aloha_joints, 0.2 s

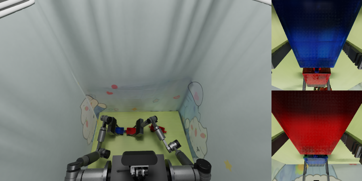R joints 142 -101 -114 -53 38 88 124, 425 31 37, 4 50 -87, -100 7 0, 75. L joints -114 -105 102 -91 -13 113 -109, 438 201 37, -1 -34 -94, 100 -6 1, 74. Camera -62 15 1271, 66 -2 -75, -3 -100 0
[-1.995, -1.826, 1.783, -1.596, -0.218, 1.972, -1.901, 0.80, 2.481, -1.770, -1.997, -0.920, 0.663, 1.531, 2.159, 0.82]

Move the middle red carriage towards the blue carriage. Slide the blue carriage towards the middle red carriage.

[-1.995, -1.826, 1.783, -1.596, -0.218, 1.972, -1.898, 1.00, 2.484, -1.774, -2.000, -0.915, 0.657, 1.533, 2.162, 1.00]
